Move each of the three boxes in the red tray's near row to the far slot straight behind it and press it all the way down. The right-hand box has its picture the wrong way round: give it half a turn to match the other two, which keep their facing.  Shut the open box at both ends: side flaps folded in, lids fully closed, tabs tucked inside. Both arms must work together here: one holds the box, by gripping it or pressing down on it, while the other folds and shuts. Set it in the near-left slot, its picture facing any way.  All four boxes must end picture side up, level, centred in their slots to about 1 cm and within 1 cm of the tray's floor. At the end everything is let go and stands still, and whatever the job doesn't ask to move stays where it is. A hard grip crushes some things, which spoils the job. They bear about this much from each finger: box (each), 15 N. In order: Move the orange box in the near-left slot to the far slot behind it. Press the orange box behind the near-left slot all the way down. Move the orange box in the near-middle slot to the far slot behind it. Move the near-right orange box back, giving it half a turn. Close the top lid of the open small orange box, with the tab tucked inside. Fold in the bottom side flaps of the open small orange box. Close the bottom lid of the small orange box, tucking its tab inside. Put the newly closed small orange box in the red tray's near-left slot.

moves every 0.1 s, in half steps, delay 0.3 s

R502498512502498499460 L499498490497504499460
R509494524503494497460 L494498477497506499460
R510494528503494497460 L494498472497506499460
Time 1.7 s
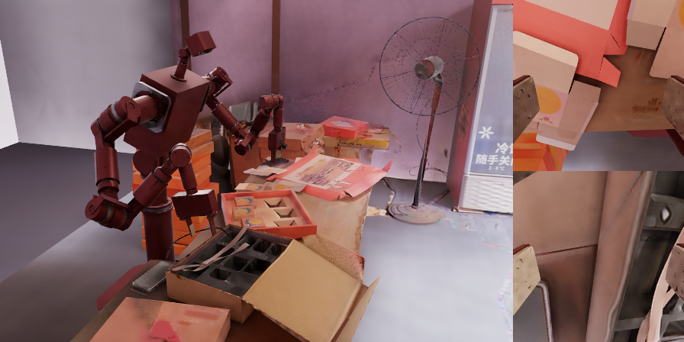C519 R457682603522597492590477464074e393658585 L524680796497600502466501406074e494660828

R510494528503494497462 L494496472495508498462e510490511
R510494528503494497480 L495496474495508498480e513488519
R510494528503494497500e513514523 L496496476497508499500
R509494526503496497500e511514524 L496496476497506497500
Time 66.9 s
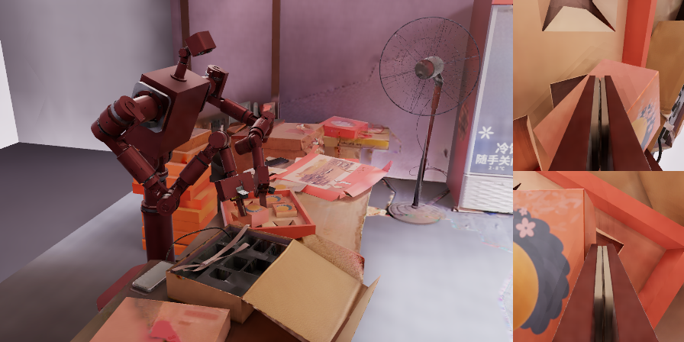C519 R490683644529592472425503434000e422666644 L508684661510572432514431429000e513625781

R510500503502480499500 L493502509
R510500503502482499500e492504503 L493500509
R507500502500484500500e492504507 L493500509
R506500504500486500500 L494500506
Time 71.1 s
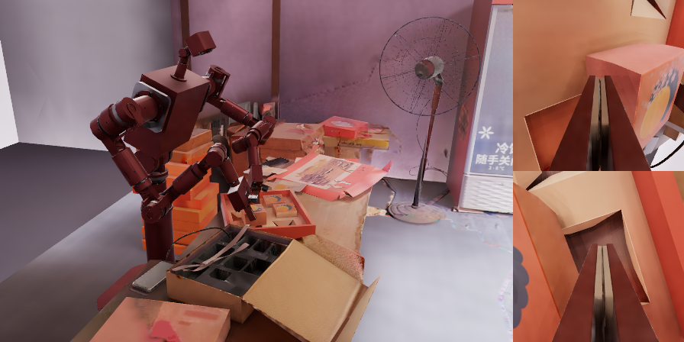C519 R498688647542590497485503401000e414670643 L502689680508573432514432428000e515634798

R471500497497536497500 L523498498504500501500
R472500504497536497500 L522498496
R473500508497536497500e490502519 L521498493503500501500
R474500511497536497500e495500515 L518500491504500501500
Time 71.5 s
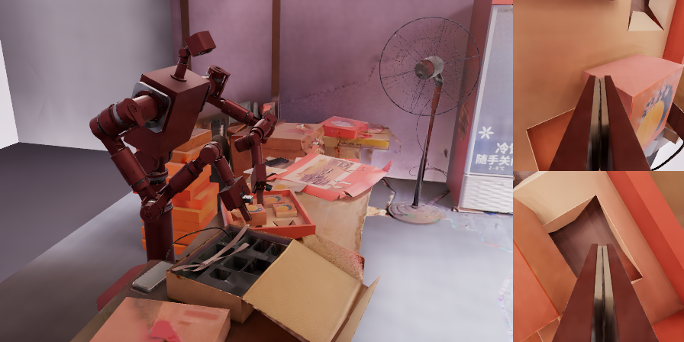C519 R493688645542589485462502407000e410671647 L506689680508575434515434427000e516632798

R475502513497536497500 L517498488
R479500518497536497500 L516496486503500501500
R480500520497534497500 L512498485504500501500
R488500515499518498500e512498498 L507498491
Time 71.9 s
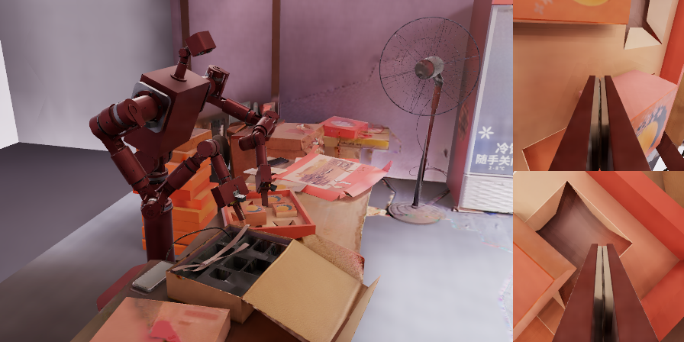C519 R488688646539588471438501421000e408671653 L510689678507576436515436425000e518628795

R492500513499518498500e519498489 L505498490
R494498513497526499500 L506500487503500501500
R493498517497522499500 L504500488
R495500517497518499500 L505498490
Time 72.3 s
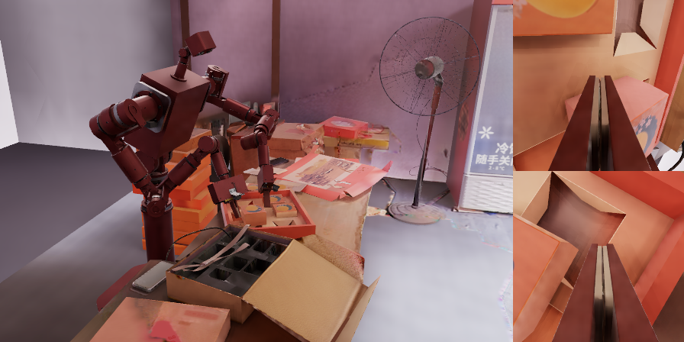C519 R484688650534586462423502436000e408670658 L513688676507578437515437424000e518625792

R497500514497520499500e524492496 L502498489503502501500
R497500514499520498500e530492489 L502498489
R500498511497514499500 L501498491e494502489
R500500511497514499500 L501500491e494506489
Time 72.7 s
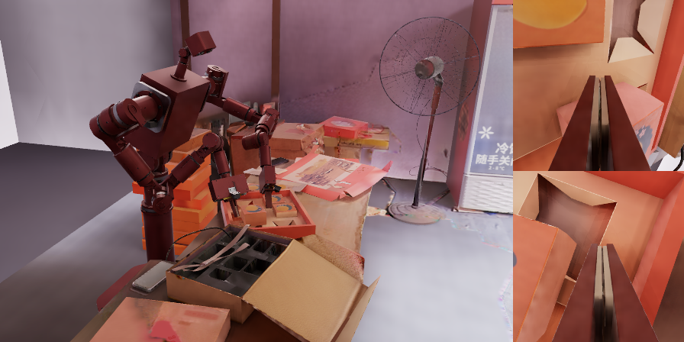C519 R483688653528585456414502450000e410668661 L514688673506579439515439423000e518623789

R501498510499514498500 L499502492
R501498510500512500500e523492498 L499500492503500501500
R503500509500512500500e524492491 L500500494
R505500507497510499500 L500498494
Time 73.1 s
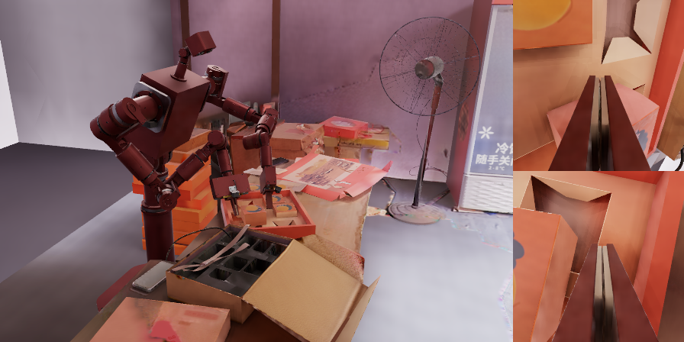C519 R482688656523584452408503460000e415667661 L514688671506579439515439422000e517623787

R502500506497508499500 L498500494
R499500504500506500500 L499500496
R501500504500506500500 L499500496
R502498506500508500500e517494494
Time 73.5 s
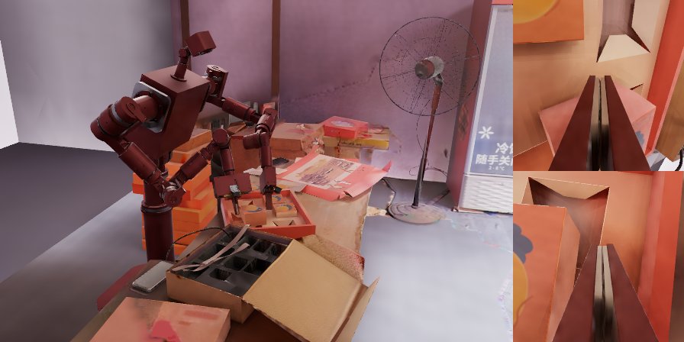C519 R483688657520584449405503468000e418665661 L514688670505580440515440422000e517622785

R502498506500506500500e518494491 L499500496502500499500
R503500503497504499500 L501500496
R501500504499506498500 L501498496
R501500504500506500500 L499500498
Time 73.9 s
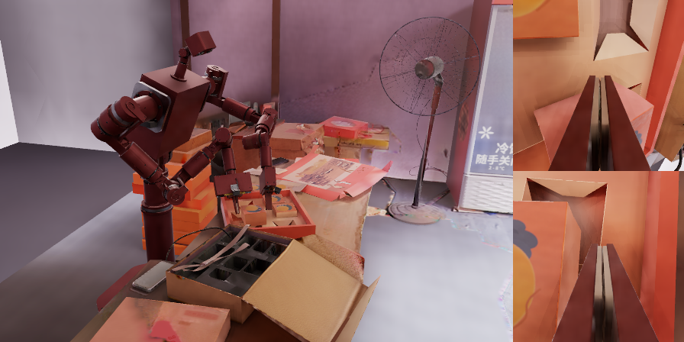C519 R483688659518584449404504473000e420664662 L513688669505580440515440421000e516622784

R501500504500506500500 L499500496
R501500504500506500500
R501500504500506500500e514494497 L499500496
R502500506498506501500e514494497 L499500496503500501500
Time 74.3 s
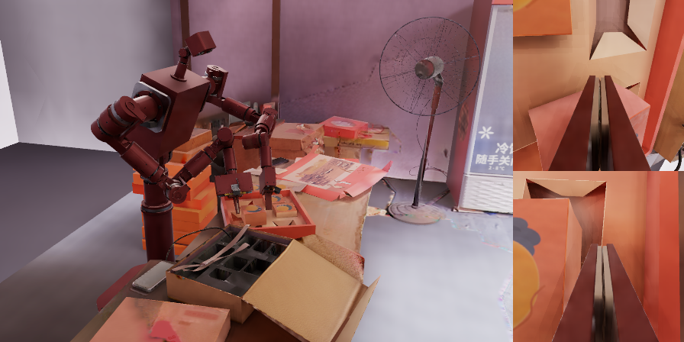C519 R483688659516583447403504477000e421663663 L513688668505580440515440421000e516621783

R502498506498506501500
R501498504499506498500 L501500497
hold
hold
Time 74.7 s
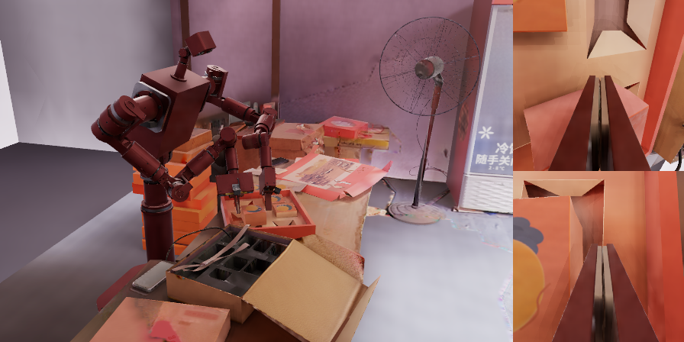C519 R484688660514583446402504481000e423662663 L513688667505581441515441421000e515621781

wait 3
R502502499 L498502501
L496502501500498500500
R502500499500498500500 L496504501
R504500499 L496504501500498500500
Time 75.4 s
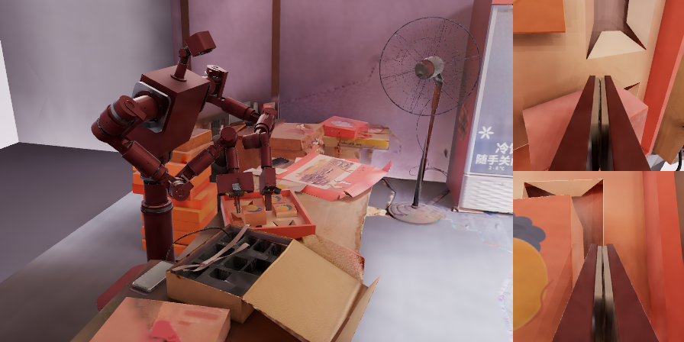C519 R484688661513583446402505483000e424661664 L513688667505581441515441421000e515621781

R504500499500496500500 L496504501500496500500
hold
R504502499 L498504501
R504502499 L496504501500498500500
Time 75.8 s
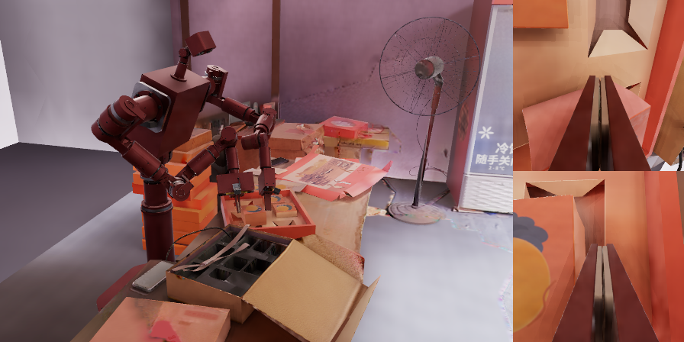C519 R484688661514583446402505483000e424661664 L513688667506581441517441421000e515621781

R504500499500498500500 L497504503
R504500499500496500500 L496504501500498500500
R504502499e506500487 L496504501
R503502497e506500487 L496504501500498500500
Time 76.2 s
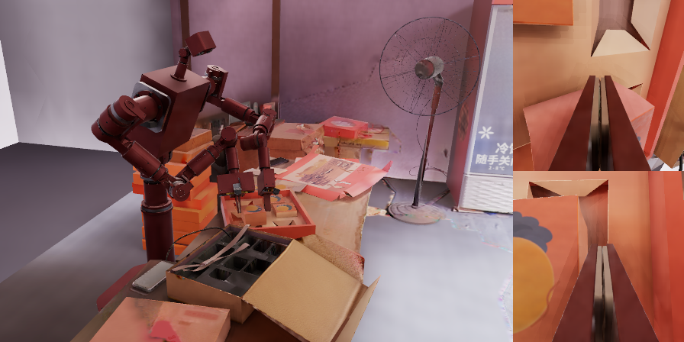C519 R485688660514583446402505481000e424662663 L512689667507581441518441421000e515622781

R503500497500498500500 L496502501
R504500499 L494502502500498500500
R506500500 L494502500
R504502501500498500500
